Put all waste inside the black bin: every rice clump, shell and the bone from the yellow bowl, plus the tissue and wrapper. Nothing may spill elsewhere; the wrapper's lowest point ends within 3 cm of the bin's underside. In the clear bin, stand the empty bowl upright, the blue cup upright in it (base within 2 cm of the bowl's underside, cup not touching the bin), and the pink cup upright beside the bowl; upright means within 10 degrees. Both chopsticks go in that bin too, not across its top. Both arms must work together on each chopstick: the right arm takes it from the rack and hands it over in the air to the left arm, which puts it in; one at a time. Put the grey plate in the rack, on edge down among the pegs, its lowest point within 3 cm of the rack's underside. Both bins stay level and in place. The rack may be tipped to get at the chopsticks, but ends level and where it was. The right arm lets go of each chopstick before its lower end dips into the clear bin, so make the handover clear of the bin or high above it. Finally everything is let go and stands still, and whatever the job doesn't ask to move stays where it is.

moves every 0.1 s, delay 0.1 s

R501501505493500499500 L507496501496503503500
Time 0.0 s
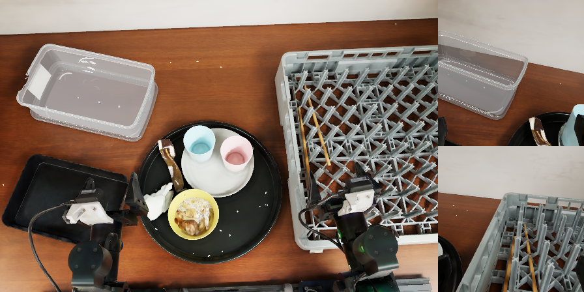C568 R557684311487509599599496514095 L439680304495512599597478507095

R503503511486499499500 L514491502493506507500
R509494523479501498500 L528483504486512510490
R512475532480502499500 L537470505485516513490
R513471540478502498500 L542469507482519514488
R514477543475503498500 L543473508480520515493
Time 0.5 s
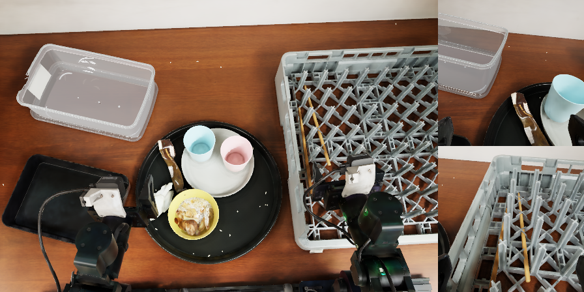C568 R562689317492540591599497510095 L450680304510535593599487495084

R515483545473503497500 L545476509479520515490
R516485547473503497500 L547476510479521514493
R518487548474503497500 L547477510480521514490
R519489549474504497500 L548478511480522513493
R519490549474504496495 L545481510481521512492
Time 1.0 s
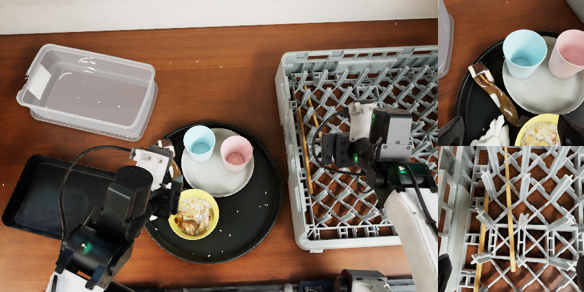C568 R567690330497582557600500507095 L468676307521573565595500469069

R520494548474504496495 L543483509481519510494
R517497537477503496500 L531489501483515508495
R515500527480503497500 L521494497486512507500
R510499511485502498500 L513494497493508503500
R508499503489501498500 L511492502499505500500
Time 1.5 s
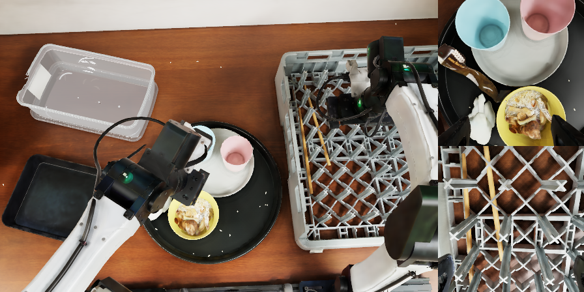C568 R571691340500599516600500504091 L479676307515593533587503451061

R506497501495501498500 L509489504501504498500
R505496506 L508490504501503498500
R505495508 L508491504502503498500
R505495508 L507491504502502498500
R504495508 L506493503501502498500
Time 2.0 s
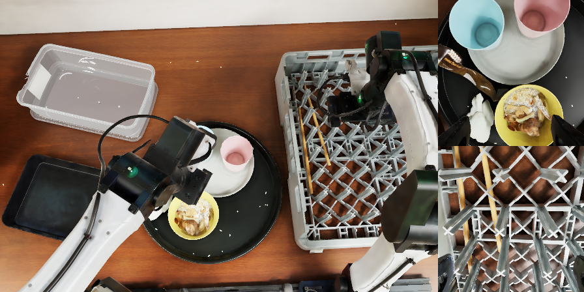C568 R572691339501600508600499503091 L480676307516594532586503449061

R504496508 L504495502
R504497506 L502499500
R503499503
R502499502
hold
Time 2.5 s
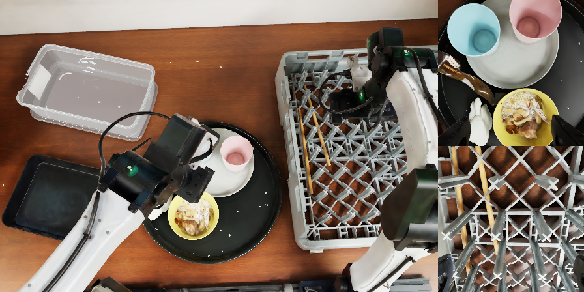C568 R573690341502600509600498503091 L481674308518593532585502448061

hold
hold
hold
L506496506495498492500
L513492511489496483500
R500518497498500501500 L512488526483490476494
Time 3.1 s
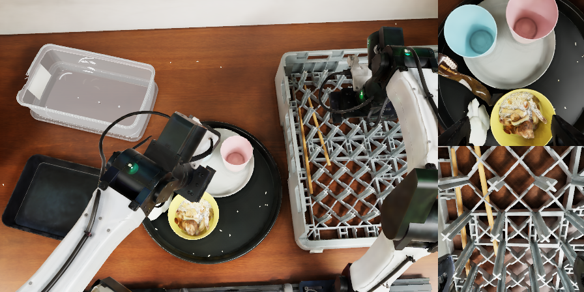C568 R573690341502600509600498503091 L482674308519593531585500447061

R500536493495500502500 L509485536479486473494
R498555490494500503500 L508484543477483470493
R496566487493499504500 L508484544476482469500
R495560490495499504500 L506484543475481469494
R495551493497499505500 L505484544475481470500
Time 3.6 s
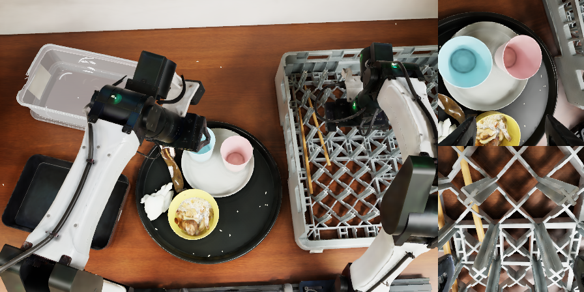C568 R574705341502600507600498502091 L483670326545588512587460471051

R495536497500499505500 L503487539477483474500
R495527497500499504500 L501491534479484478500
R495518496500499503500 L500495521483488484500
R495515496500499503500 L499497512486491489500
R495512494499499503500 L499498505491494493500
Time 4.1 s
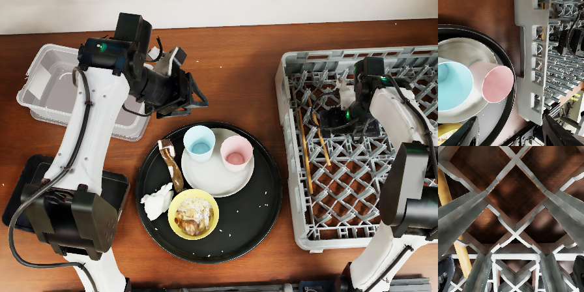C568 R574716343500600510600500502091 L483669340565576501576435502048

R495510493498499503500 L499498504495496495500
R495510492498499503500 L498499503497497496500
R495509492498499503500 L497500503497497497500
R495509492498499503500 L496501503497497498500
R495509492498499503500 L495502503498497498500
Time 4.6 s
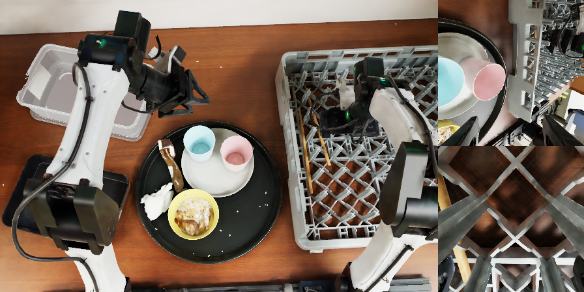C568 R574717343500599510600500502091 L484668340568573499573432507048

R495507494498499502500 L496502502498498499500
R497504497 L498502500
R498502498 L500502500
R499501499
hold
